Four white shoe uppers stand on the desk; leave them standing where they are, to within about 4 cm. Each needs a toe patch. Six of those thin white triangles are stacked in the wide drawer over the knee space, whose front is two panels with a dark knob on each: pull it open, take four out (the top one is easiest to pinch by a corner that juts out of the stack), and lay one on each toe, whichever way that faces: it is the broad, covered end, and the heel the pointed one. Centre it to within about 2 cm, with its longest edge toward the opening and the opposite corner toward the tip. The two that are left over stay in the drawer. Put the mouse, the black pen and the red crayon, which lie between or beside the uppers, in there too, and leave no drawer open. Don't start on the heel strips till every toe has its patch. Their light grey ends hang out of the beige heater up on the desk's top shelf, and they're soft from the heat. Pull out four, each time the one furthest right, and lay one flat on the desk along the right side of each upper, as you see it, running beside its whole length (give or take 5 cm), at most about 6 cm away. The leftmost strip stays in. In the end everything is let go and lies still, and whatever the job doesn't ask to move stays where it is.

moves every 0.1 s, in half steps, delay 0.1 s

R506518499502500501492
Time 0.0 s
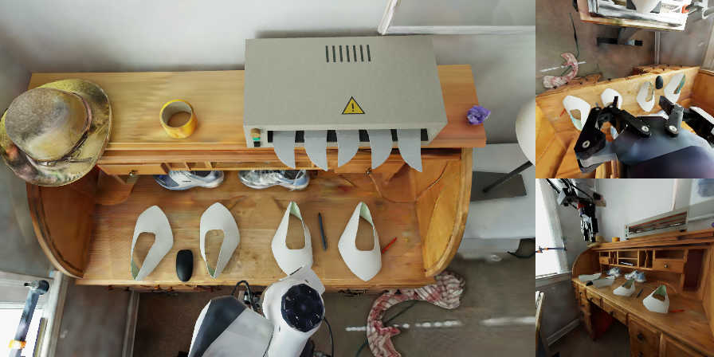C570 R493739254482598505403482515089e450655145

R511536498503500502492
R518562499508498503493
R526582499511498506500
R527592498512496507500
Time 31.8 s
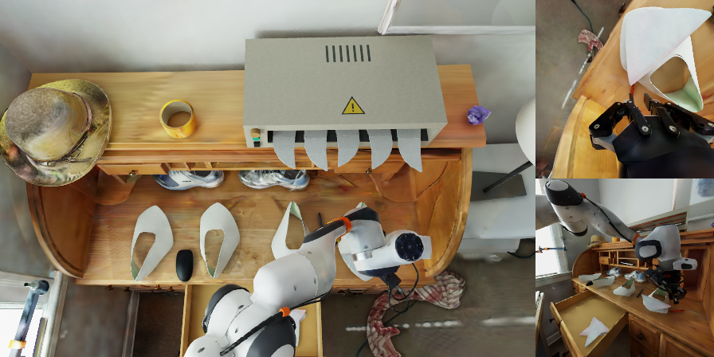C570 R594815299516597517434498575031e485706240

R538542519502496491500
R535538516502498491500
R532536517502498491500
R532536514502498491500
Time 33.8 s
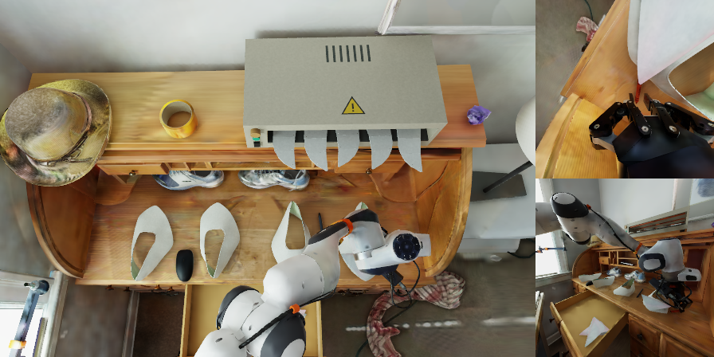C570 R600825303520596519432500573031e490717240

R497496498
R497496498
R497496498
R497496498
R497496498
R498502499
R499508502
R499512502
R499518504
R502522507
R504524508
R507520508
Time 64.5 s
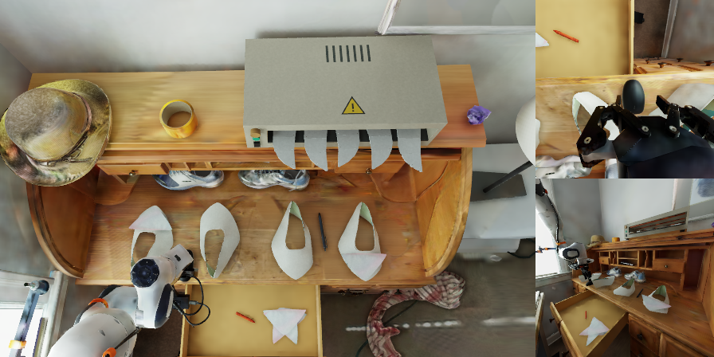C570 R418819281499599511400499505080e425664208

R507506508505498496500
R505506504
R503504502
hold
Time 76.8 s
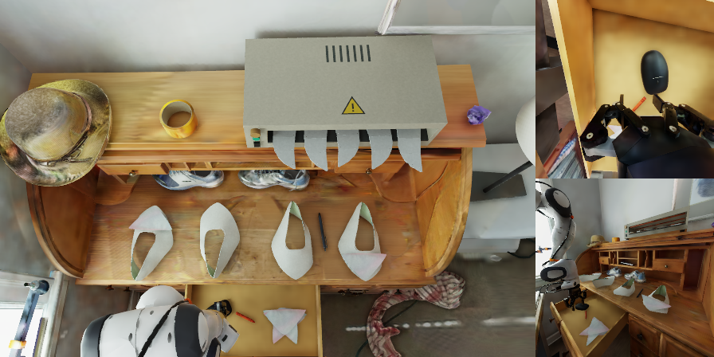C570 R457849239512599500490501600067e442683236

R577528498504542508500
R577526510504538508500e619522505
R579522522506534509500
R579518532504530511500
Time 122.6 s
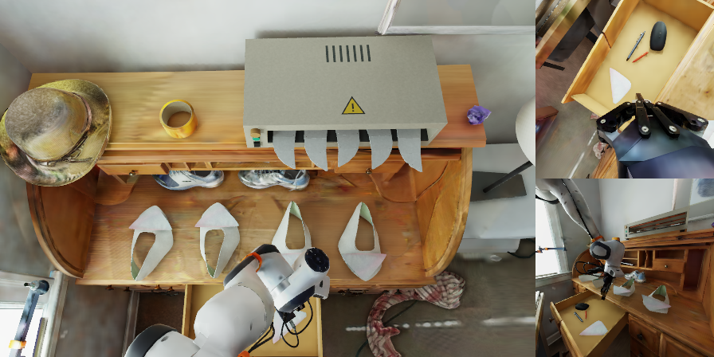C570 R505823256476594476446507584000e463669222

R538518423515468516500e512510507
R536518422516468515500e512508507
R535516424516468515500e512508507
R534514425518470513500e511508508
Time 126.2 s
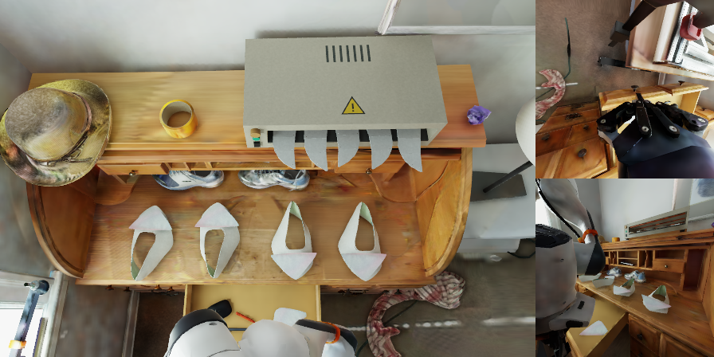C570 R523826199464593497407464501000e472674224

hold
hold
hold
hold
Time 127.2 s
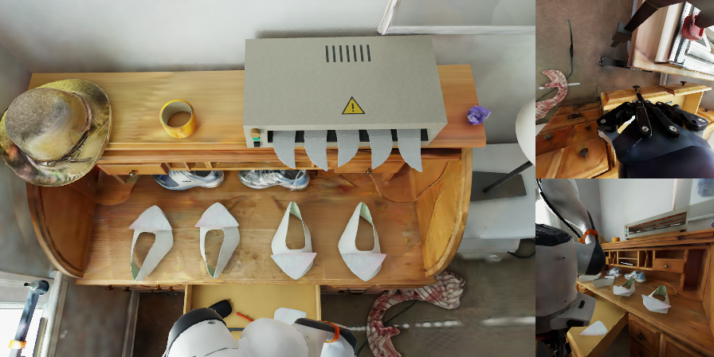C570 R524826199466594497406466502000e472675225

R500582497
R504596495
R508602496
R510600507
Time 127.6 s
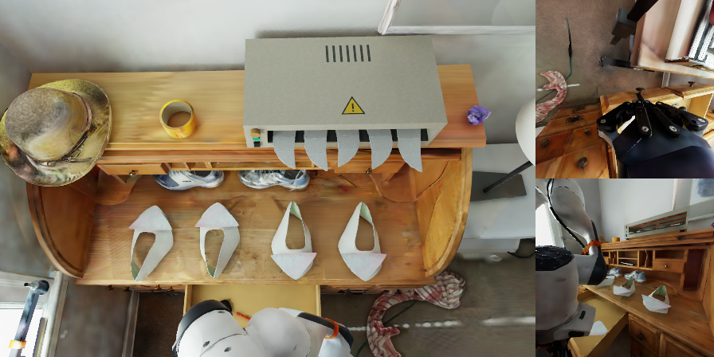C570 R522836199467594497406467503000e476682229

R510596520503498502500
R512574541506498502500
R511552558509498502500
R510532577516502502500
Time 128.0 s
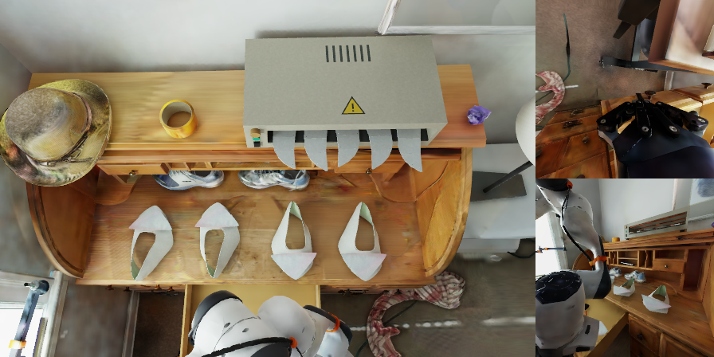C570 R522848202466594497406466503000e481691234

R509518592522504501500
R505514609529508502500
R505510624533508502500
R501506631536508505500
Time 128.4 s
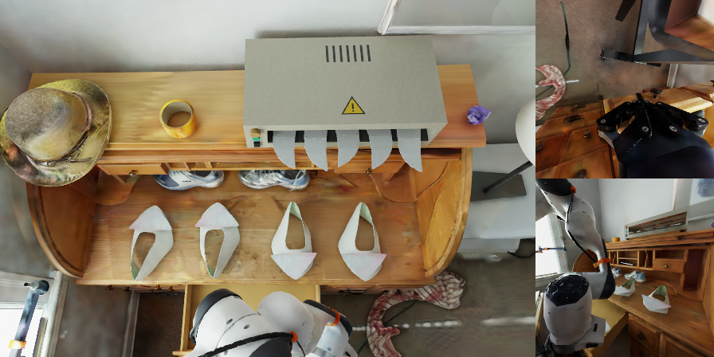C570 R524851209468595502405468503000e481693235

R501500636538508506500
R499496637541508506500
R500492640544510505500
R500488640544510505500
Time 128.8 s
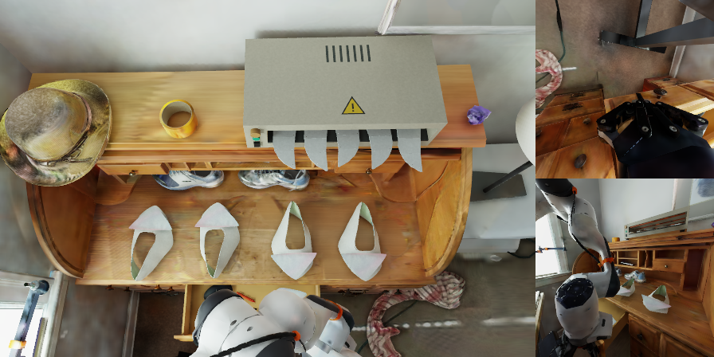C570 R524854223469594514405468503000e483694235

R500484640546512505500
R501480641549512504500
R501480641551512506500
R503478640552512504500
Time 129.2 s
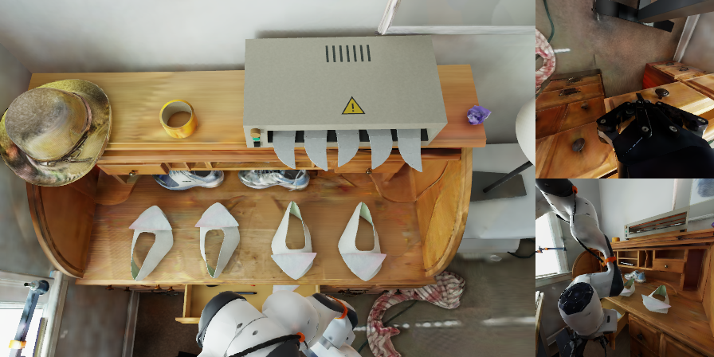C570 R524855237471591530405468504000e485694234

R503476640555512504500
R503476632552512504500
R503478622548510503500
R504480608543508502500
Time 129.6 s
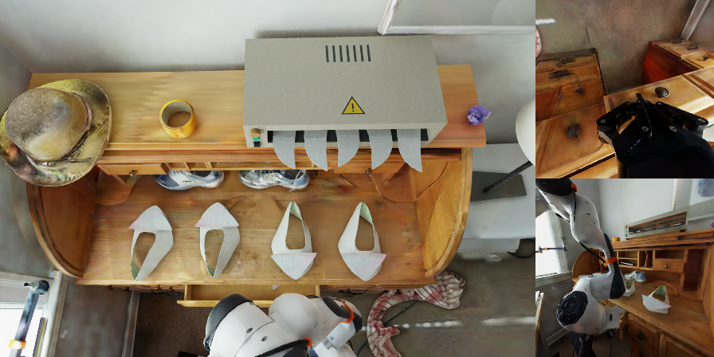C570 R524854251473583549406467504000e489695232

R505482584533504502500
R505484574528502503500
R505486566523502502500
R505486566522502504500
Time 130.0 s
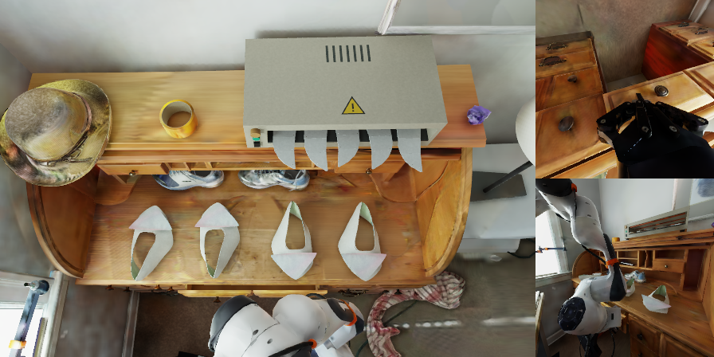C570 R524854259475577558406467503000e491696231

R505486564520502503500
R506486562520500503500
R504484561519500502500
R506484559519500502500
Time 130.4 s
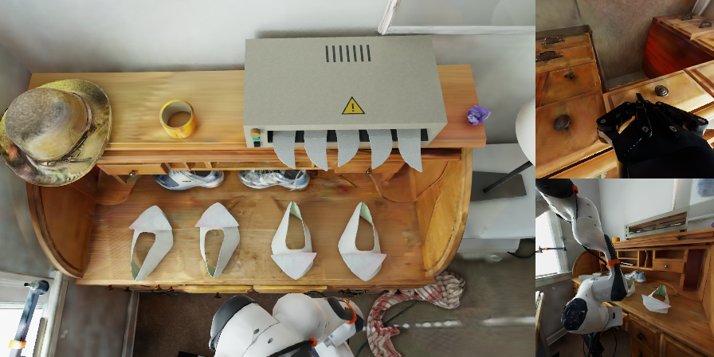C570 R524854263476575561406467504000e491697232

R504484558519500502500
R504484551518500503500
R505484546516500502500
R504484541515500504500
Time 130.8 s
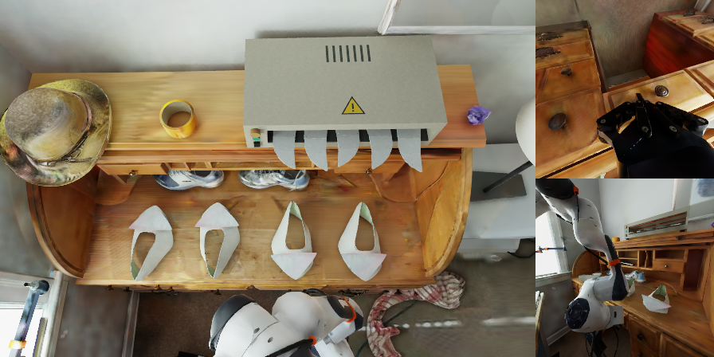C570 R524854265476574562406467503000e491697232

R504484538515500504500
R504484538515500504500
R504484538515500504500
R505486534513500502500
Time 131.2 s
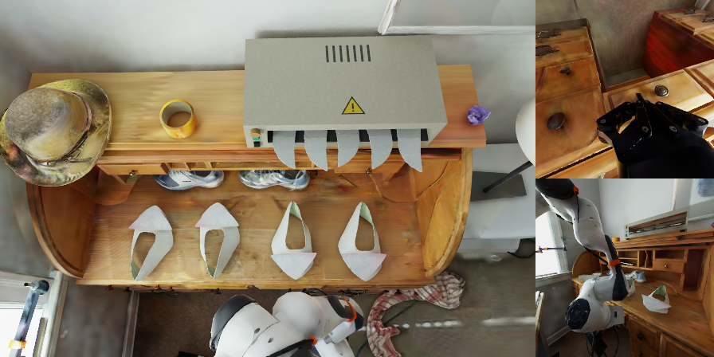C570 R524853266476573564406466503000e491697232

R504490525510500500500
R502494514
R501498508
R501496508
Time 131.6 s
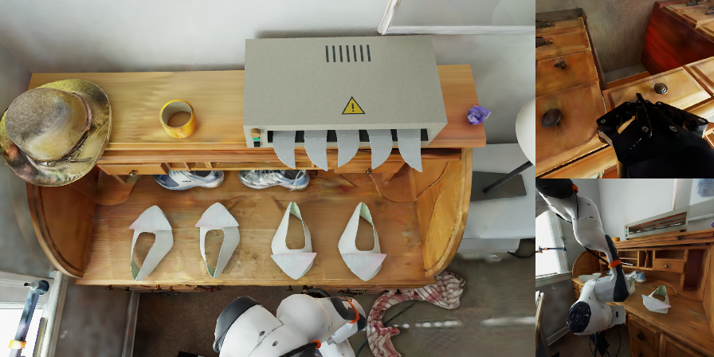C570 R524852269475570567406466501000e493698231

R501496508
R501496508
R501496508
R501496508
R501496508
R501496508
R501496508
R501496508
R495478484496498499500
R490458460490496500500
R484422428482496501514
R475390396473498502500
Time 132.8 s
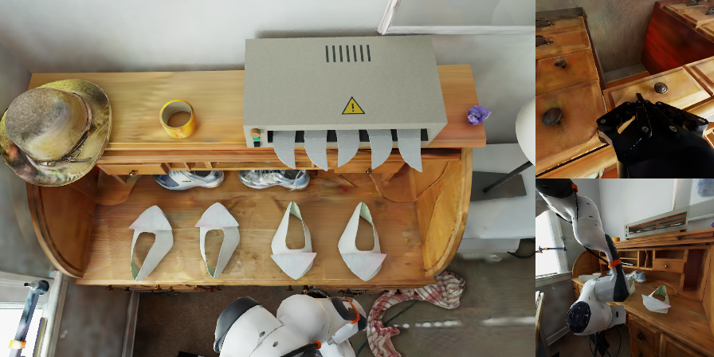C570 R525851269475570567406466501001e492696230

R469356392461510506517
R466382412465512506508
R458370429464518508505
R459364442460526510521
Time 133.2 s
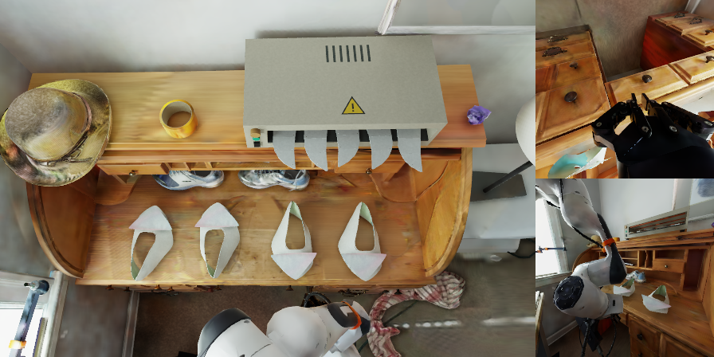C570 R526835260476576560407465507020e485681223

R468352443454534511521
R487346470456542509519
R502346494462548507509
R523362520469552504500
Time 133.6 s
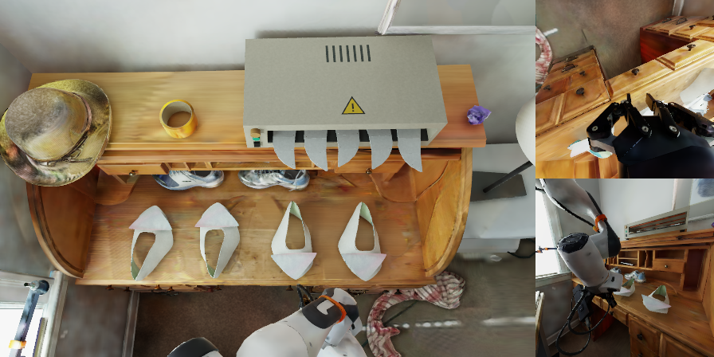C570 R526816258479586547411463527041e474666211

R538382536473556502500
R552400547474556501500
R565410556474558498500
R575414566475558496500
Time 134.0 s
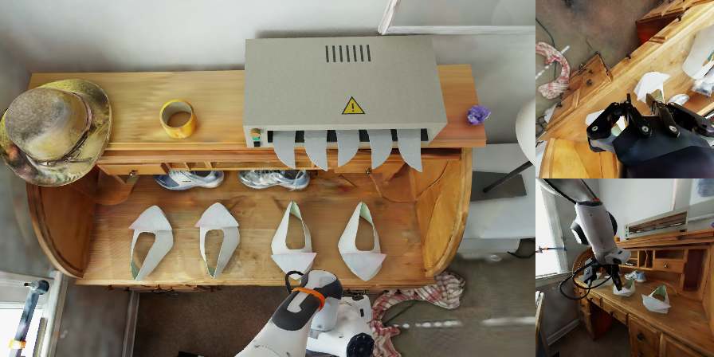C570 R532796267488590541422465553040e467658199

R583414572476558495500
R586412572480558497500
R593410570484556501500
R594408561491552508500
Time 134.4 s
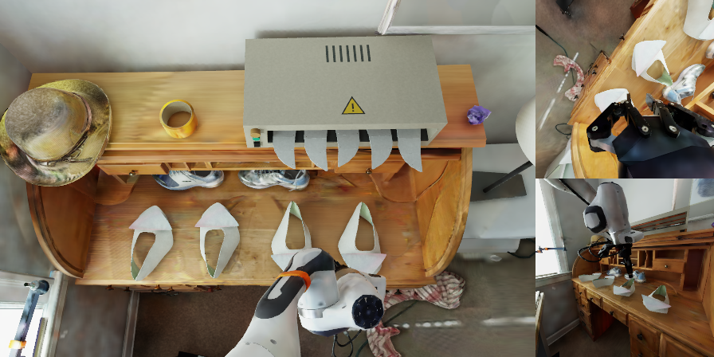C570 R543781281498593536440470574040e465657199

R600406553498546513500
R603404543504542518500
R605400537509538522500
R607398538515538524500
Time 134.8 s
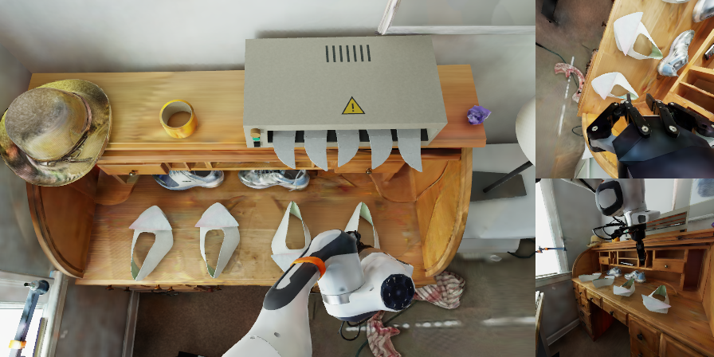C570 R556763291498592540460463584040e467659202

R607398538516538525500
R603400543518536523500
R601402549518534523500
R593404560516530522500
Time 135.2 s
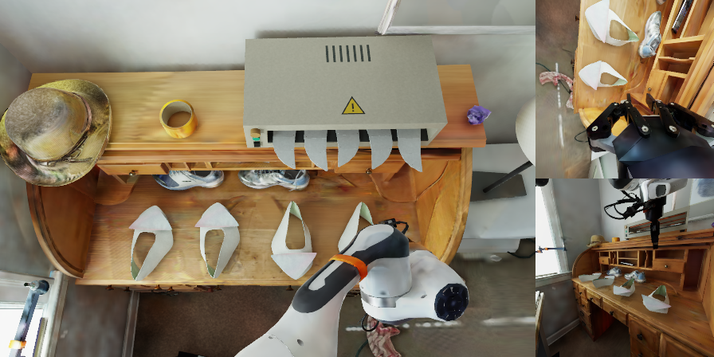C570 R570743297494585553480447582040e472662206

R588406569516528519500
R578408583515524514500
R567412593513520510500
R559414602512516507500
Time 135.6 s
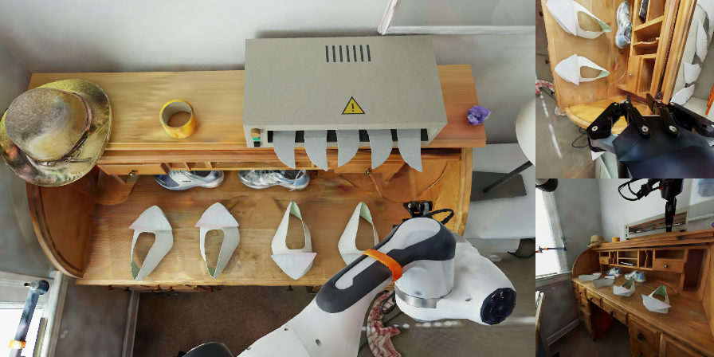C570 R581724307493576565494434575040e478667210

R555414606512514507500
R544450575506510505500
R534486545498508503500
R523516520493506502500
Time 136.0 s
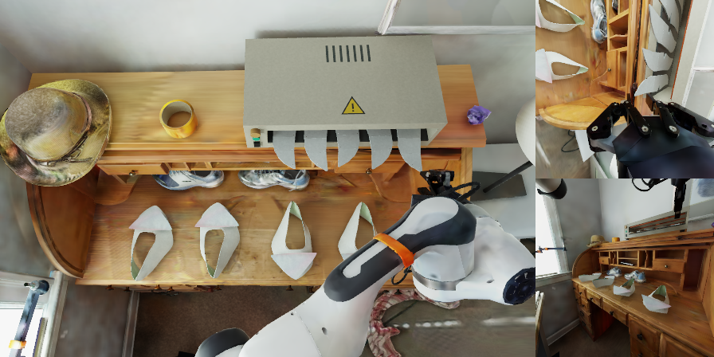C570 R587709320494569573498427569040e485673215

R517524508492506504500
R512522504494506505500
R509520502494508505500
R507516500495506504500
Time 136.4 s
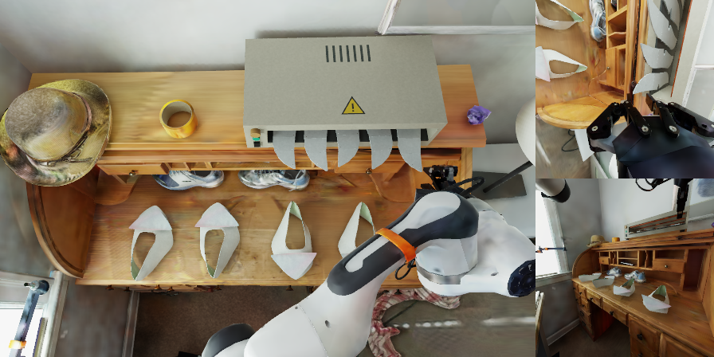C570 R589710322495569572499428569040e487676217

R503512500
R502506497
R502502497
R502500494
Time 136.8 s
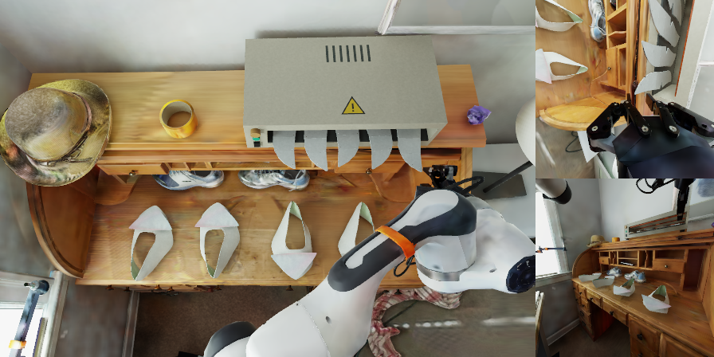C570 R589711323495570571501429570040e488677218

R501500496
R500502497
hold
R497502498
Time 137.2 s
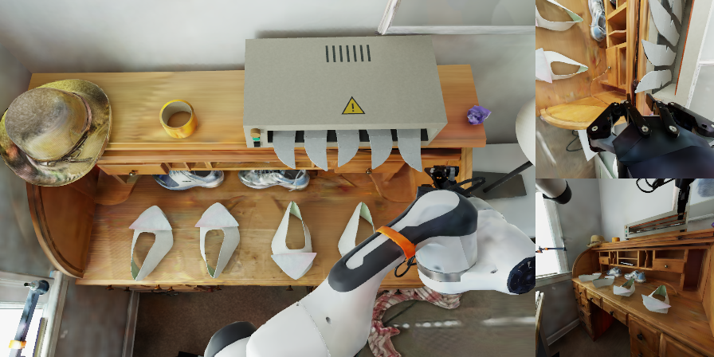C570 R590711322495570571501429570040e488677217

R497502500
hold
hold
hold
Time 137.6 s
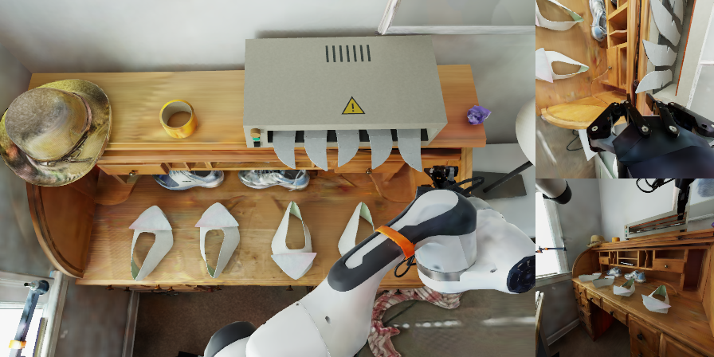C570 R589711322495571571501429571040e488677218

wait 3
R495506504510500500500
R490510510520500500500
R482516517536500499500
R473516522548500499500
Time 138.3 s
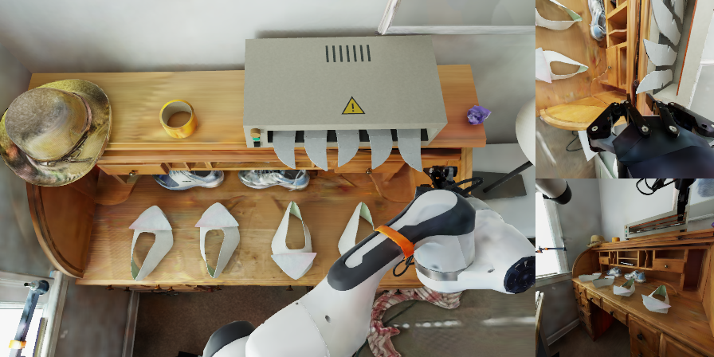C570 R590713323496569572501428569040e487677218

R466518522556498499500
R458516519558498499500
R463508522550500497500
R471500526540502497500
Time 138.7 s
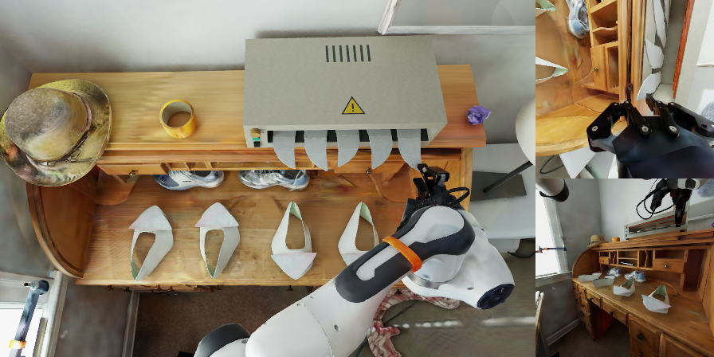C570 R587717328495550586501413550040e485675217

R478492526531502498500
R487486518522502497500
R493484512518502496500
R499484512515502496500
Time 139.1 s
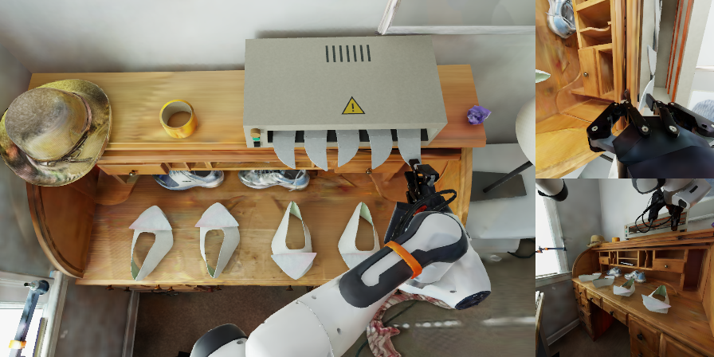C570 R584719333494539592501408540040e484674217

R502486511515502496500
R505488514515504496500
R506492515515504496500
R508494516512504497500
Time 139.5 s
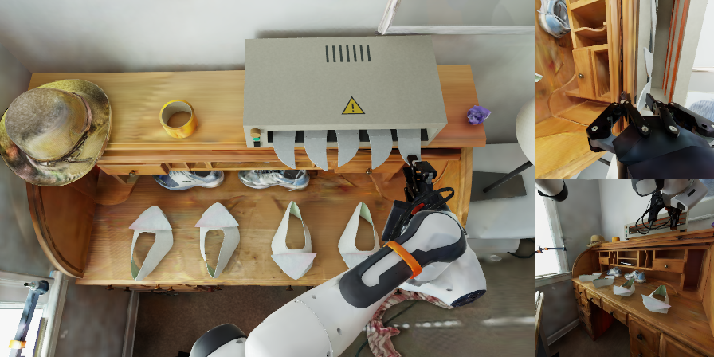C570 R583717335494536593501407536040e484674217

R510498510510504497500
R512498507508504496500
R515496504508504496460
R515494504508504496460
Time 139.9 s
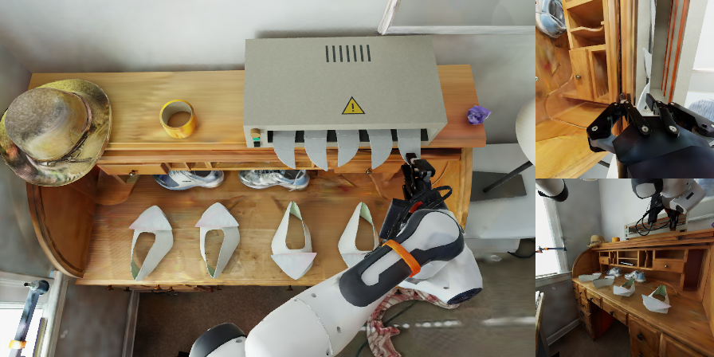C570 R582717336494534594502406534039e484674217

R515494504508502496462
R513496502508502496473
R512496501505502496483
R509498502504502498493
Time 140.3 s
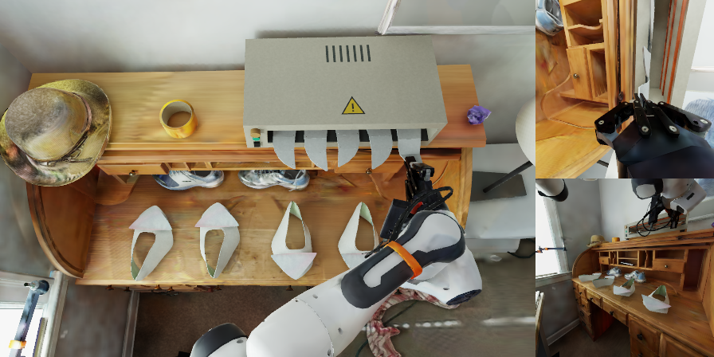C570 R583717336495532595501405532006e484674217

R505500504
hold
hold
hold
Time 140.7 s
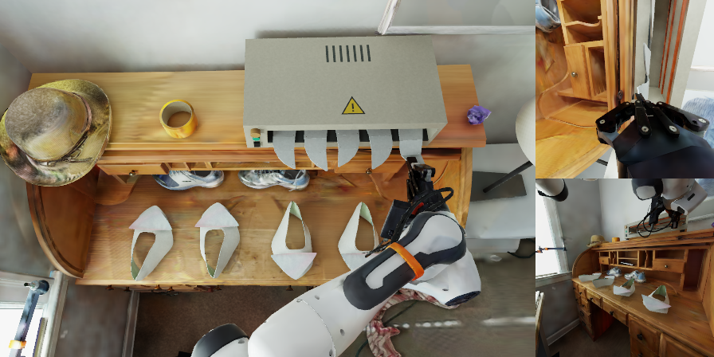C570 R584717337496531595501405531003e485675217

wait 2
R500496483497500500497
R499494464494500501497
R500492437490500500497
R493488412487498500497
R484486395486498502497
R477484385484498505497
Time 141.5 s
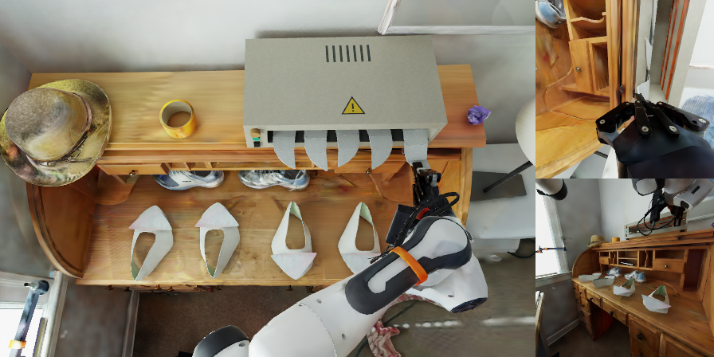C570 R587716331498534594499406534003e484673215

R471488378482498507497
R468492376478498509497
R464498378476498509497
R460502380472496511497
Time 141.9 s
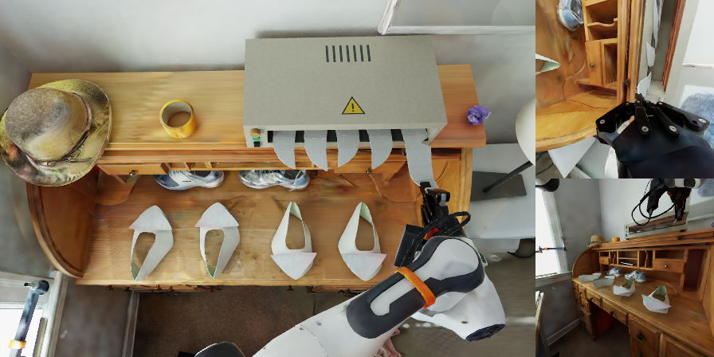C570 R589714317499542591497409542004e482668209

R458504383469496512497
R458506386469498512497
R462514391466498512497
R467524395463498512497
